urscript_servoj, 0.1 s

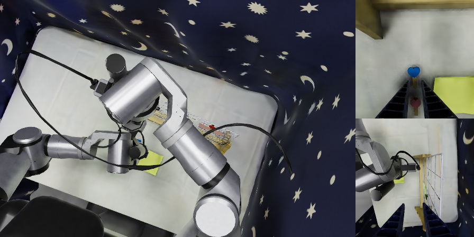R joints -121 -49 73 -79 -118 96 -112, 382 -39 419, -1 17 -98, 100 -8 -2, 32. L joints -47 18 -60 -95 33 92 20, 302 0 16, 18 -1 -98, -7 -100 0, 23. Camera 270 -193 1283, 14 6 -99, 34 -94 -1
servoj([-2.1064, -0.8540, 1.2800, -1.3796, -2.0556, 1.6697, -1.9523]) # right
rq_move(177) # right
servoj([-0.8272, 0.3183, -1.0491, -1.6549, 0.5695, 1.6071, 0.3461]) # left
rq_move(199) # left

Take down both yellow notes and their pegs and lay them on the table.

rq_move(176) # right
servoj([-0.8291, 0.3171, -1.0491, -1.6545, 0.5706, 1.6091, 0.3498]) # left
